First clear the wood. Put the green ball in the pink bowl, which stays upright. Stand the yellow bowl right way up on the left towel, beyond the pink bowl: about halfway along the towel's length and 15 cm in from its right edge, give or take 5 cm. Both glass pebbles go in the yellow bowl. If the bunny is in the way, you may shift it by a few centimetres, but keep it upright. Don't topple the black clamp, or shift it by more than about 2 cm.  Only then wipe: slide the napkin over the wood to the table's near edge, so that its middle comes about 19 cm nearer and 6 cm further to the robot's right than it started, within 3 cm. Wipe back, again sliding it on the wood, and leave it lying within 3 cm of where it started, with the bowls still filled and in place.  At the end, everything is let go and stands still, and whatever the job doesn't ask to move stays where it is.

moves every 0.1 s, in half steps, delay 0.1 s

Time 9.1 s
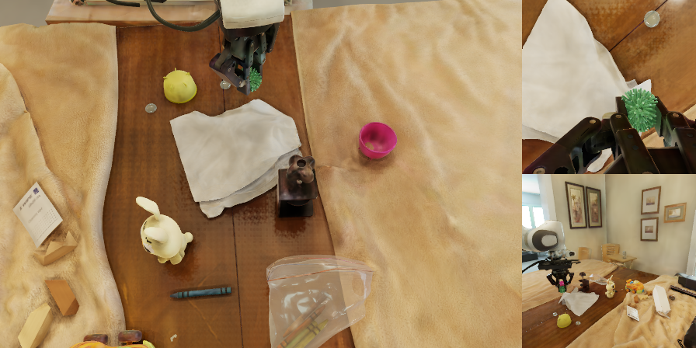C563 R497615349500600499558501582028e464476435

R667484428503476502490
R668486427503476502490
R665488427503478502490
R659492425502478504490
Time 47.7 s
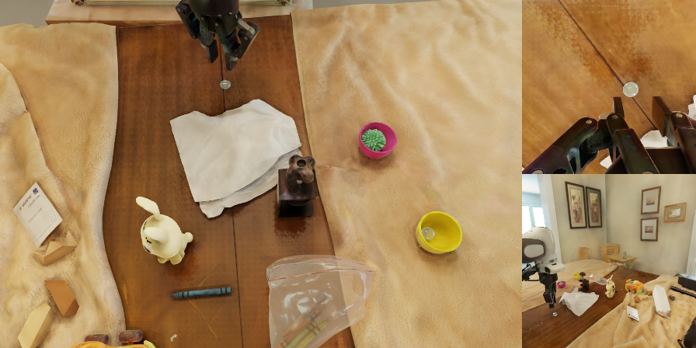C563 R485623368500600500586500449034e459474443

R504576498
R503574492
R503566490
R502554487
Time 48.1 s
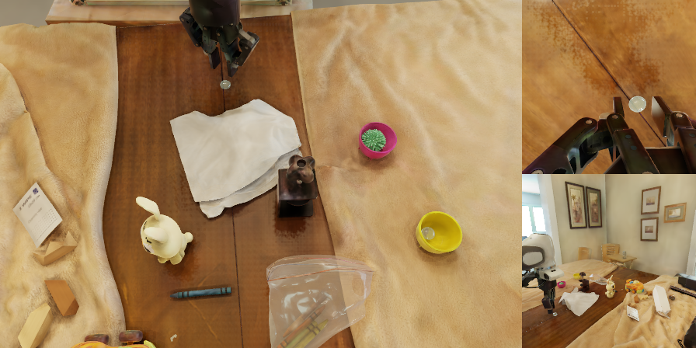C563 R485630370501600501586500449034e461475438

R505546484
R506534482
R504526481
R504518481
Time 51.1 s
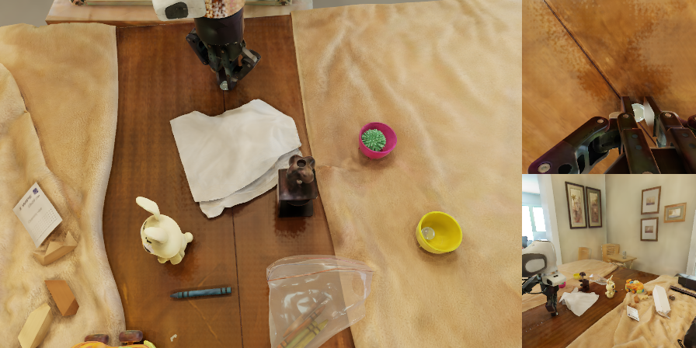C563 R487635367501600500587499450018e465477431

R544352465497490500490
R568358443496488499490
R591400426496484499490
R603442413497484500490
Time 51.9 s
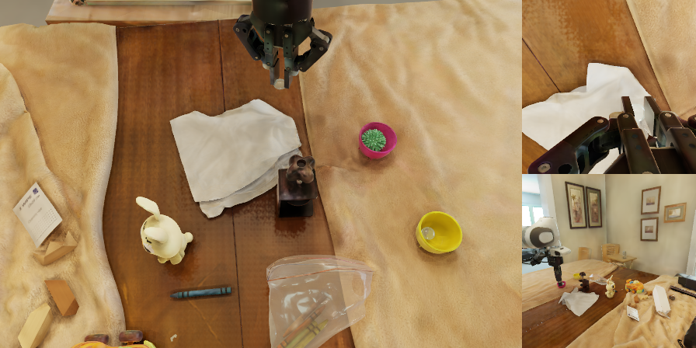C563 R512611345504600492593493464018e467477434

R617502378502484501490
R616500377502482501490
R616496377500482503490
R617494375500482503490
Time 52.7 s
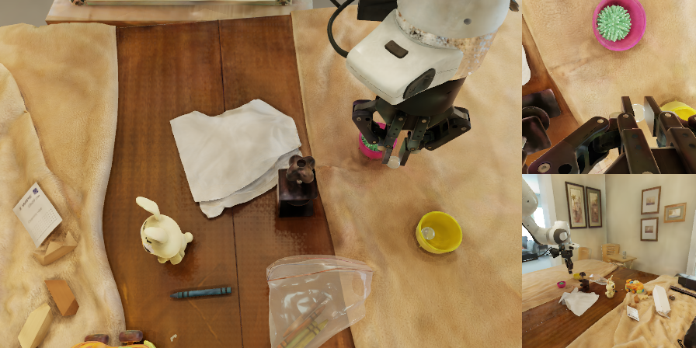C563 R549612312508599490598490483018e487495409

R585510394498484503490
R565518411498486503490
R533512440499492504490
R510502460500496507490
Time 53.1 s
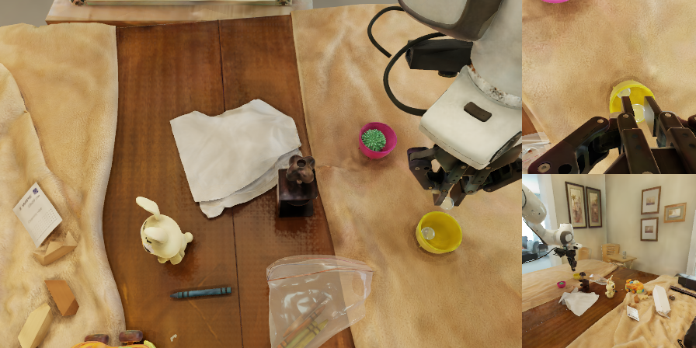C563 R564616299510599489599489491018e494509399

R496488475500498507490
R489478484500500507490
R486474489500500507490
R482474494500500507490
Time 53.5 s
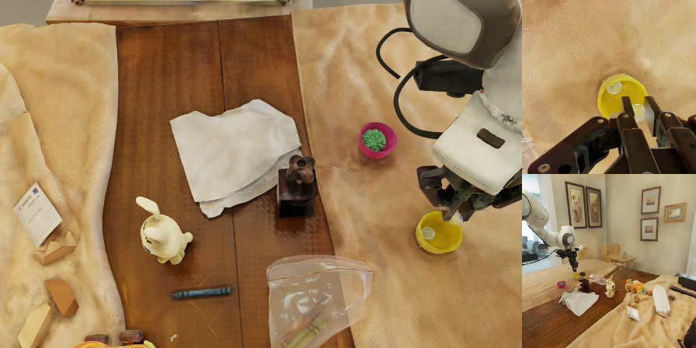C563 R566618296510599489599489492018e496514397

R484478495
R484486498
R486492499
R489496502
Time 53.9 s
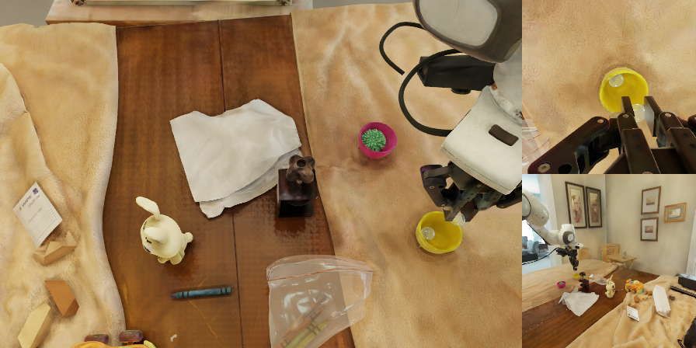C563 R566616295508599489599491493018e496514397

R492496504
R496496505
R498496506
R498498506
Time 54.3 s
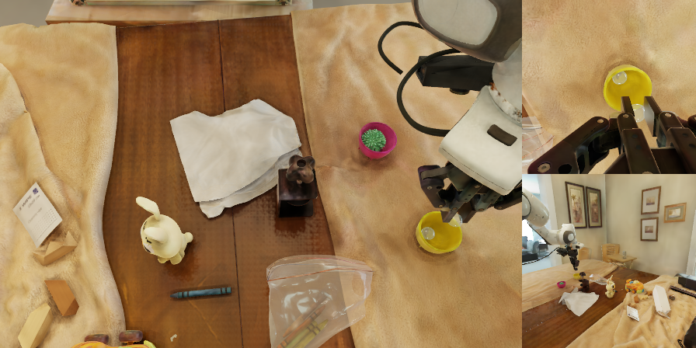C563 R564615294508599488599492492018e496514397

R498500506
R498502506
R498502506
R499502504
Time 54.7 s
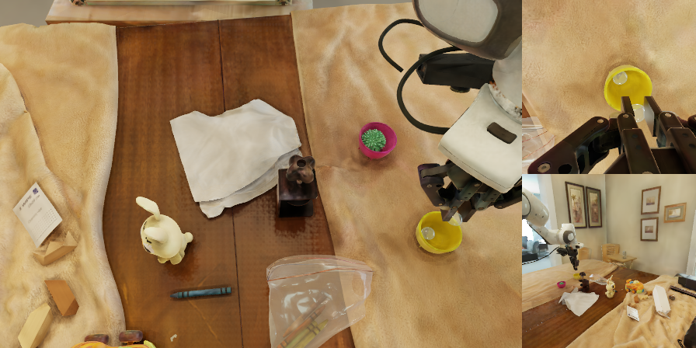C563 R564615294507599489599492492018e496514397

hold
hold
hold
R504500498
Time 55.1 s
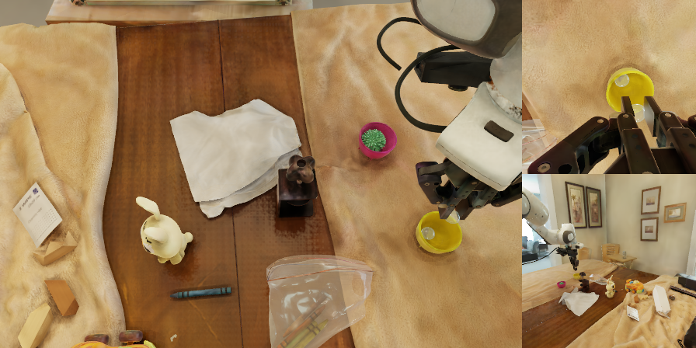C563 R564615295507599489599492492018e495513397

R504500498
R504500498
R504500498
R505518494
R506536489
R506550485
R509562482
R510560480
R510554480
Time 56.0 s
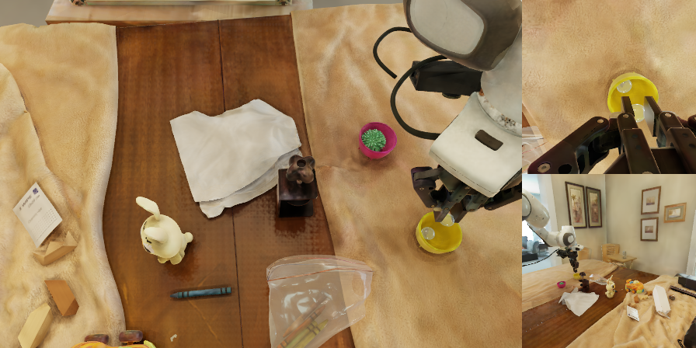C563 R564620296507599489599492492018e496515396

R510536477
R510522477
R510512477
R510508477
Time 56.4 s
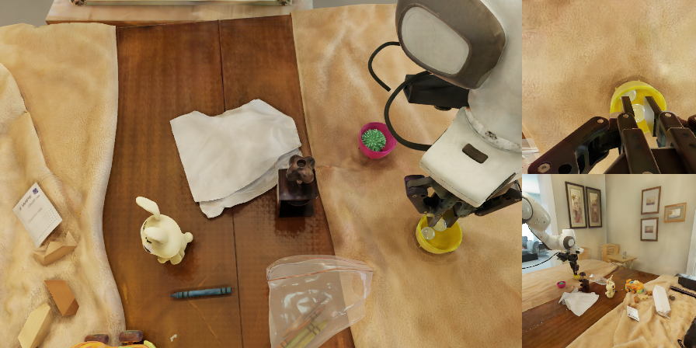C563 R564624296507599490599492492018e497517395

R510508477498500499514
R508510479
R507510480
R506506485498500499496
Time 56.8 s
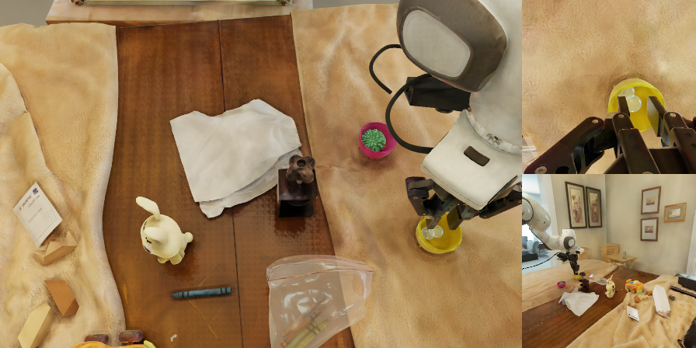C563 R564625295507599489599492492028e497518395

R506502489498500499490
R504498495501500498493
R501496498
R500496503
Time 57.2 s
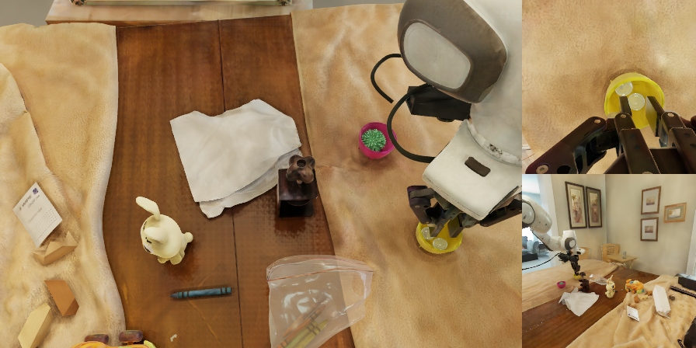C563 R565626292508599488599491492022e497520394

R500496507
R498498509
R498498509
R498498506
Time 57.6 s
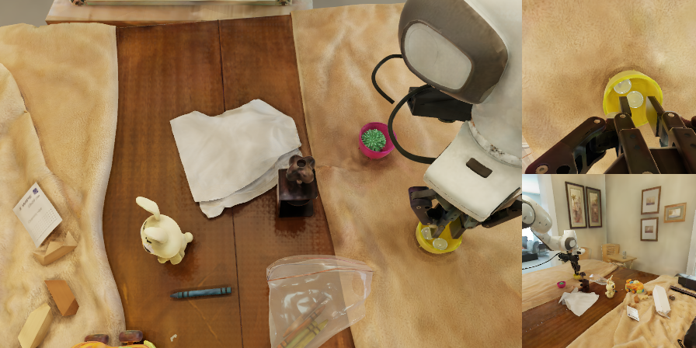C563 R565626292508599488599491492022e497521394

R499498504
R498498503
R499498502
R500498503
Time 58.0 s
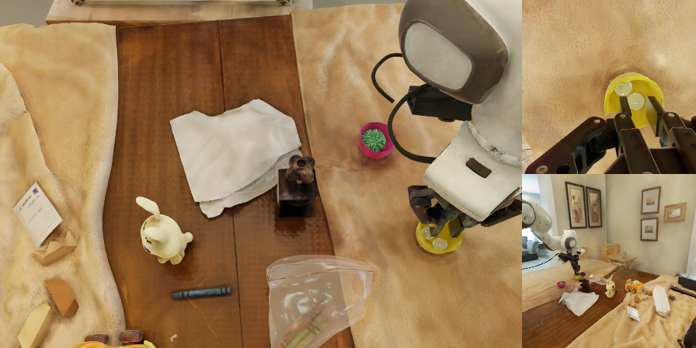C563 R565626293508599489599491492022e497521394

hold
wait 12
R488470516502496501500
R482440531503494502500
R459426571508488503500
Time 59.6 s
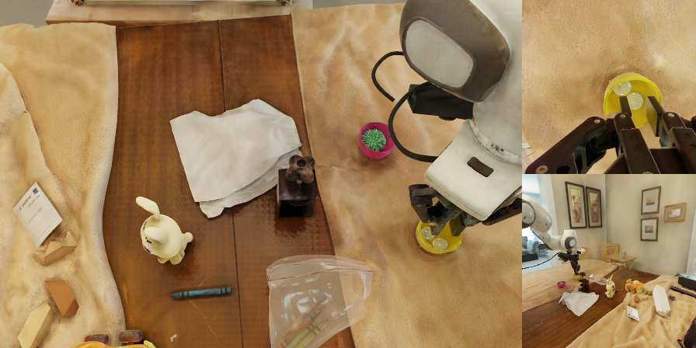C563 R565624293508599490599491493022e496519394

R438424611509484504500
R420446645514480505500
R405466666515478506500
R386482664515474506540
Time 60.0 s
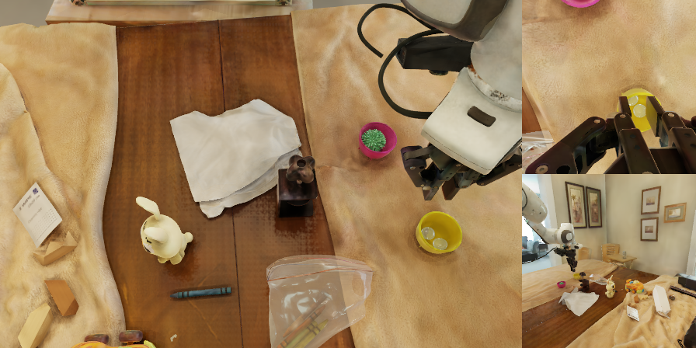C563 R559614305506600495600494500022e492506400

R372490656515474506540
R351490621515472504540
R339490591513472502533
R329488551513474502524
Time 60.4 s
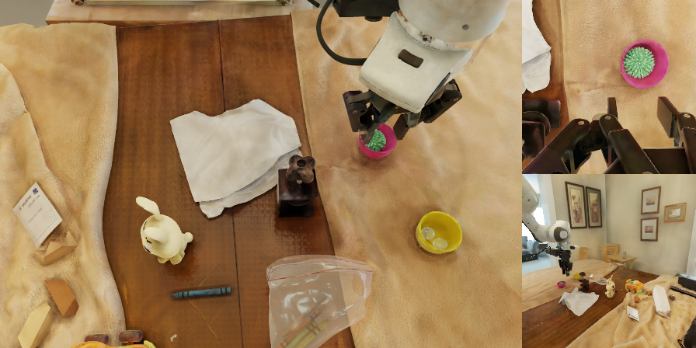C563 R541613325502600506599497514048e482492410

R325488523512474504514
R334490505512476504505
R343496492512476504500
R376508489509480504500
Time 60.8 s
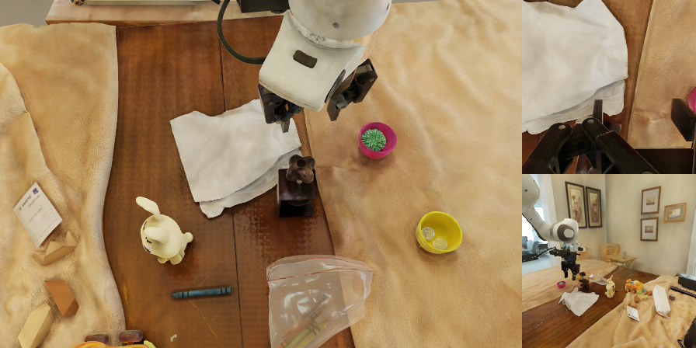C563 R515612329499599514596497527067e473487414

R405520486506484505500
R446520489502490504500
R474516491499492504500
R490512490498496503500
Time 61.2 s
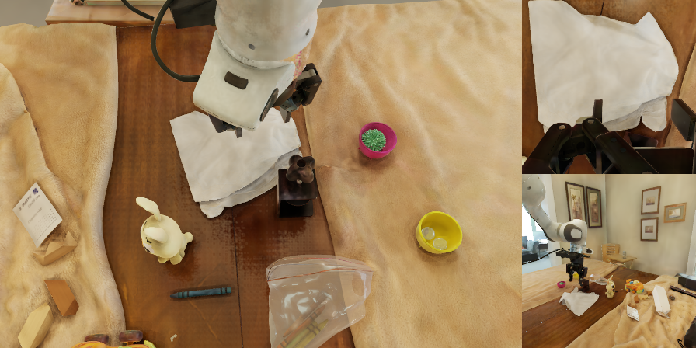C563 R501613328498598519594496533067e469486413

R494510488496496505500
R495508486
R495508486
R498508486
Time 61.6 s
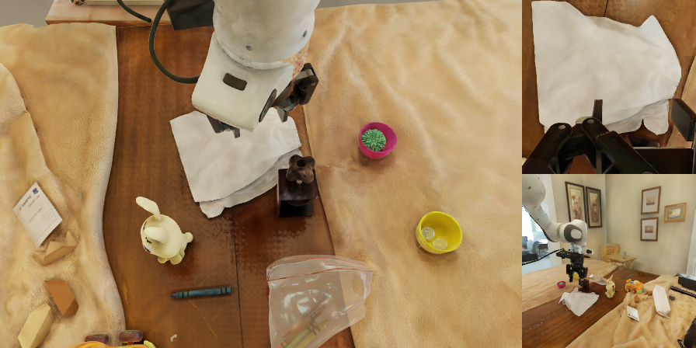C563 R501613329497598519594496535067e469486413

R500506487
R502506487
R504504488
R504502488
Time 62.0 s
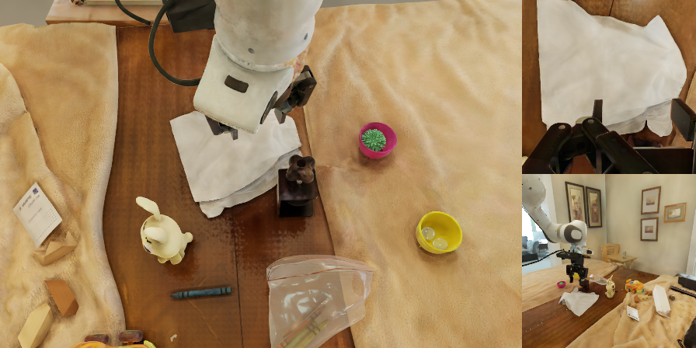C563 R500614328495598518593498536067e469486413

R502500491
R502498494
hold
hold
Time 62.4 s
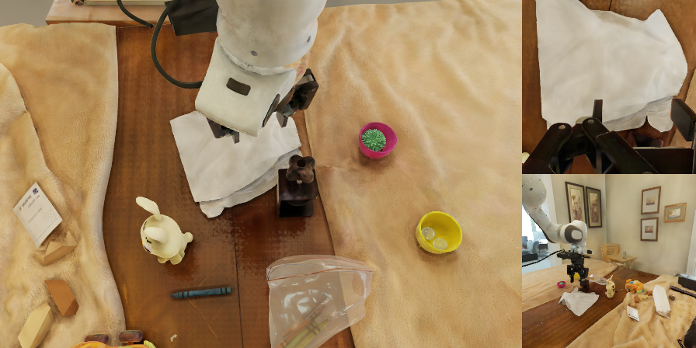C563 R501614327495598517593498536067e470487412

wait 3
R494520508
R491540516
R487564520
R485580526
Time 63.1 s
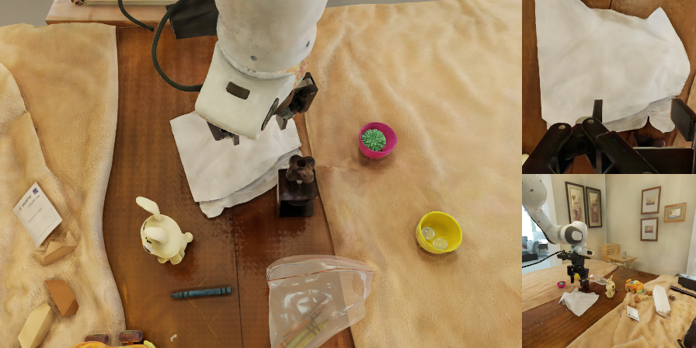C563 R500617327495598517594499535067e470488411

R489578524
R491568518
R496550512
R496536509
